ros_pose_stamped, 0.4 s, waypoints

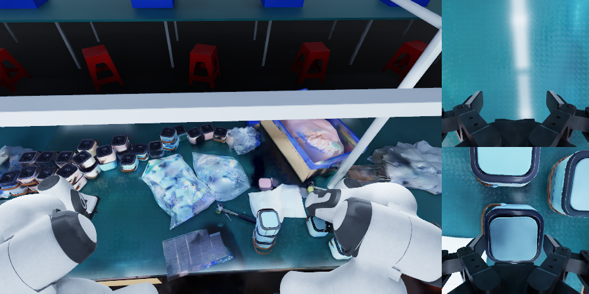R 335 -504 88, -2 0 -100, -100 -3 2, 78. L 361 561 140, 0 -1 -100, -100 7 0, 85. Camera -61 11 1114, 65 -4 -76, -5 -100 1
right_pose: {position: {x: 0.3351, y: -0.5035, z: 0.0877}, orientation: {x: 0.718, y: -0.696, z: -0.005, w: 0.007}}
right_gripper: {position: 0.0781}
left_pose: {position: {x: 0.3606, y: 0.5607, z: 0.1401}, orientation: {x: 0.680, y: -0.733, z: 0.002, w: 0.002}}
left_gripper: {position: 0.0846}

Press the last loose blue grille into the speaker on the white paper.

right_pose: {position: {x: 0.3351, y: -0.5036, z: 0.0857}, orientation: {x: 0.721, y: -0.693, z: -0.001, w: -0.001}}
right_gripper: {position: 0.0782}
left_pose: {position: {x: 0.3608, y: 0.5613, z: 0.1393}, orientation: {x: 0.682, y: -0.731, z: -0.002, w: 0.000}}
left_gripper: {position: 0.0848}
